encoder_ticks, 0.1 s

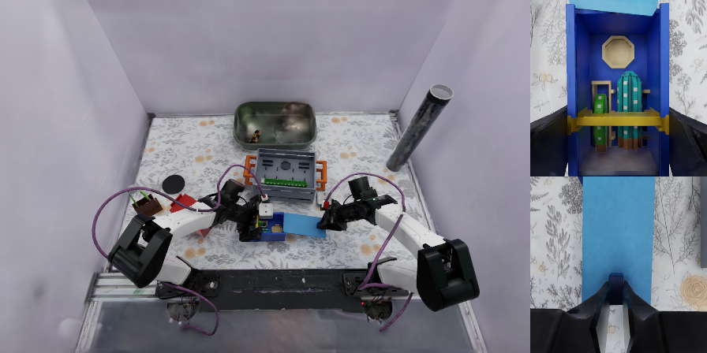R joints 15 67 33 -32 -49 -57, 183 -142 70, 5 79 -61, 100 -9 -4, 14. L joints -35 79 35 -13 38 43, 189 71 45, 1 -75 -66, -100 -2 1, 82. Camera -196 38 975, 54 1 -84, 0 -100 -1
2224,2815,2422,1687,1489,1402,14,1653,2944,2445,1900,2483,2533,82

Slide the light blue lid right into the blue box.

2265,2831,2440,1722,1449,1418,0,1650,2947,2446,1902,2497,2542,60
